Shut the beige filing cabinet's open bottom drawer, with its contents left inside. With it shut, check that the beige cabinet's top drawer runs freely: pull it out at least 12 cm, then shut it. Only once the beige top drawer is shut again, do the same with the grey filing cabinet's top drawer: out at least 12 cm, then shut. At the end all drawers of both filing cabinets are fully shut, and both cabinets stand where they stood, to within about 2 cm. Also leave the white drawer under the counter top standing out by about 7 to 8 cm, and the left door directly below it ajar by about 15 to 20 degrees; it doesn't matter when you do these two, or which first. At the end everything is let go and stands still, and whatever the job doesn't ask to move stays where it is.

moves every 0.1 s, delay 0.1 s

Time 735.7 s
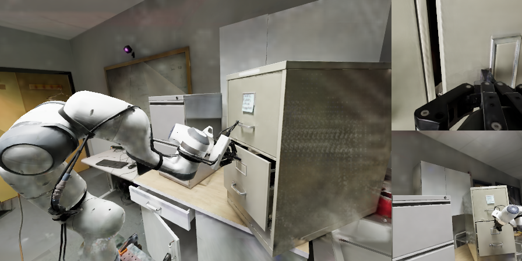C514 R548581424583549529453587489000e412520340

R544483519496499495500
R541483518496499495500
R532483515496499495500
R524483512497499495500
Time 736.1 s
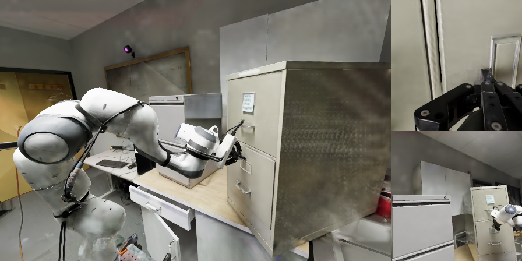C514 R554581426583548528453588488000e416519347

R517483510497499495500
R513484508498498495500
R510484507498498495500
R507484507498498495500
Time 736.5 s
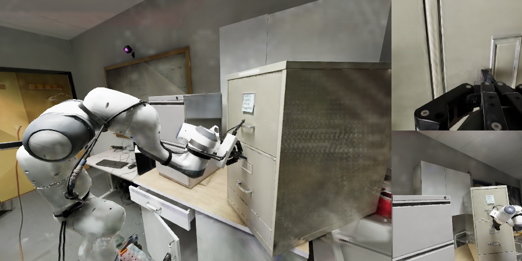C514 R555581426583548528453588488000e417519349

R506484506498498496500
R506484507498498496500
R506486508497498496500
R506487508497498496500
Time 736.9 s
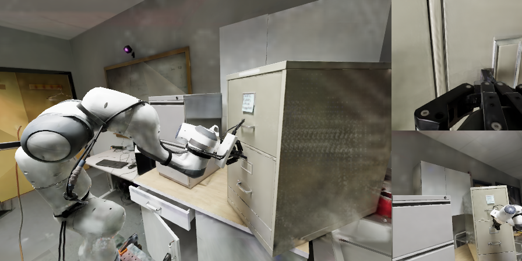C514 R555580426584547528454588489000e416519348

R506488509497498497500
R506489509497498497500
R506489508497498497500
R506491506497498497500
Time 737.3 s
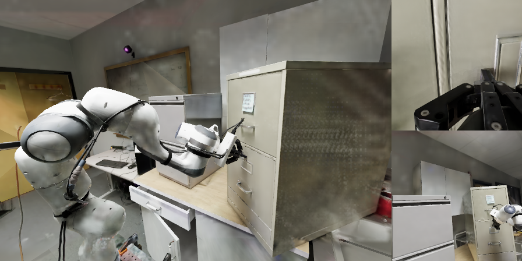C514 R555579426584547528455588488000e416519348

R507491505498499497500
R507491505
R507492505
R507492505
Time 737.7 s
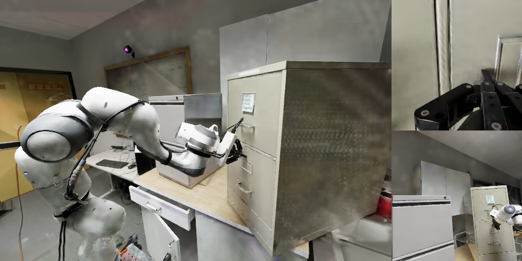C514 R555579427584546528456589486000e416519348

R507492505
R507492505
R507492505
R507492505
R507492505
R507492505
R494488499
R480483493
R476483491500500497500
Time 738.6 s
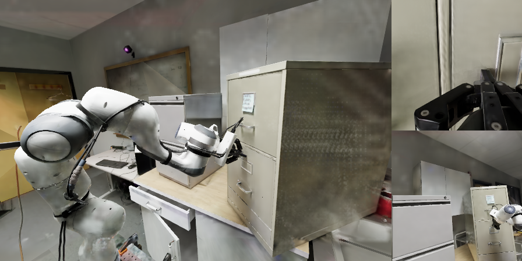C514 R554577427585545527457589486000e415519346

R465484484501500498539
R458486478501499499539
R459489479501499499537
R462475481502499498528
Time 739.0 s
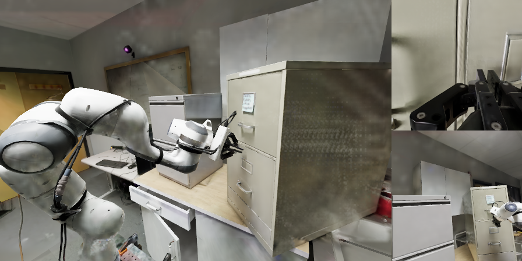C514 R548570425587542527461591486015e409521339

R466463484503499497519
R475449489503499495510
R482441492503499495500
R488439494502499494500
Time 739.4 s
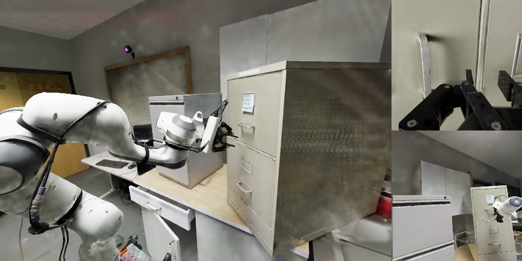C514 R540553421589534529467594489039e401525328

R493436496502500494500
R497457497501500496500
R499479499
R501498501
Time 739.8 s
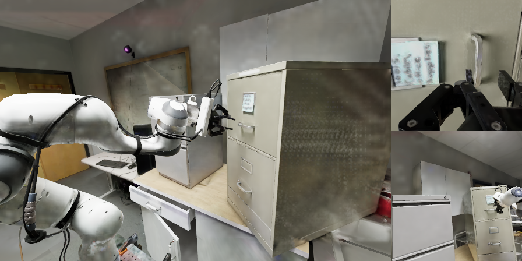C514 R538536419592527529474596491039e397527324

R502506502
R502507502
R501507502
R501506502
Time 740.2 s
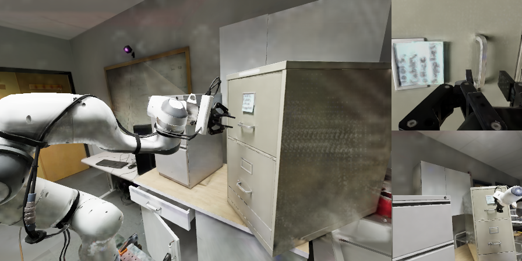C514 R538536419591528529474596491039e397527324

R501505502
R501504501
R500502501
hold
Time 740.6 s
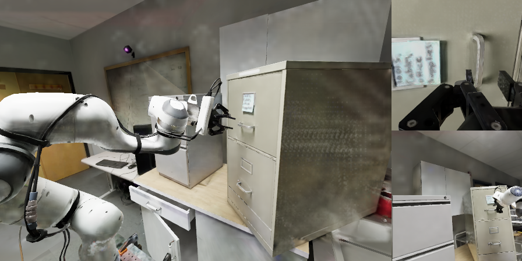C514 R539537420591529529473596491039e398527324

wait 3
R507502502
R515504505
R522506508
R526505511
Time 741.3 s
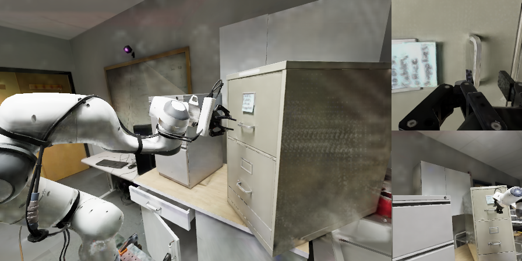C514 R540539420591530529471595491039e399527325

R526502512
R524500512
R520498511
R517497510502499498500
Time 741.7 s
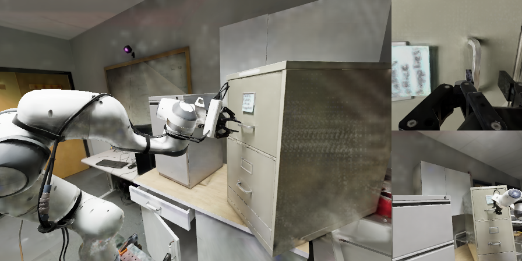C514 R546542421590531529471595489039e403525328

R516497509503499498500
R513497508503499498500
R513497507503500498500
R512497507503500498500
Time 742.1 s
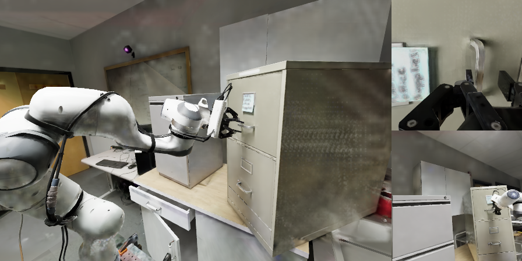C514 R549542423590531529471595489039e406523332

R511497507503500498500
R509496506
R507496506
R505495505
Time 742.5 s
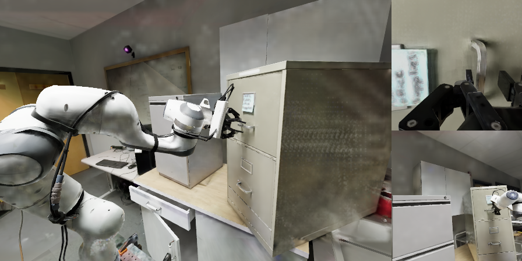C514 R551543423591531529471595489039e407522333

R504496505
R503496504
R503496504
R503497503
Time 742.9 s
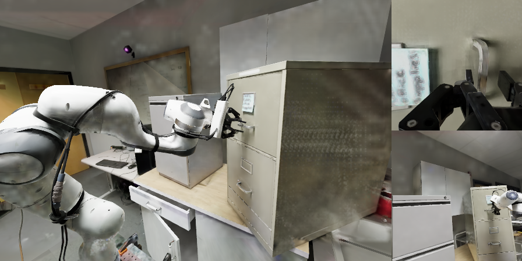C514 R551542424591530530472595490039e407522334

R503498502
R502499501
hold
hold
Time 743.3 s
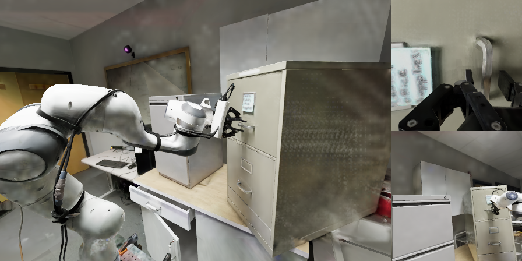C514 R552542425591529530473596491039e408522335

hold
hold
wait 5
R499500500499500500461
R499500500499500500461
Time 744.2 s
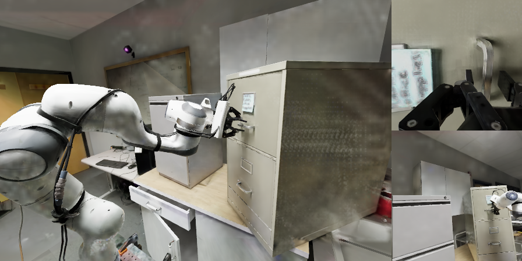C514 R553542425591529530473596491036e408522336

R499500500499500500463
R499500500499500500473
R499500500499500500482
R499499500499500500488
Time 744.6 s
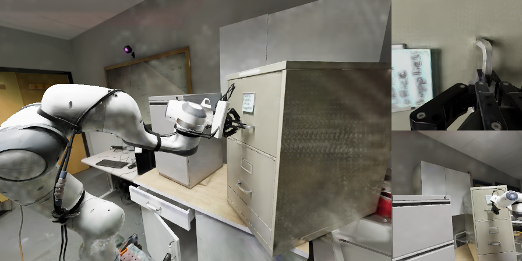C514 R552542425591529530473596491011e408522336

R499499500499500500488
R499499500499500500488
hold
hold
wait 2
